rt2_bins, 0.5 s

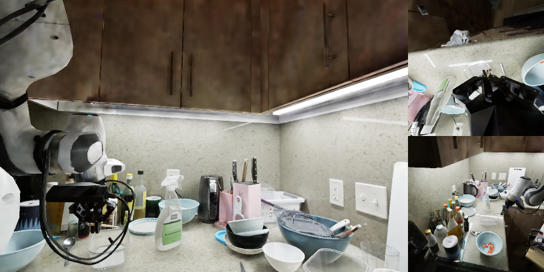R 426 229 141, 27 13 -96, -42 91 0, 8. Camera -29 -295 383, 93 37 7, 37 -93 3

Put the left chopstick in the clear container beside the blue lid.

0 127 128 128 128 128 128 254
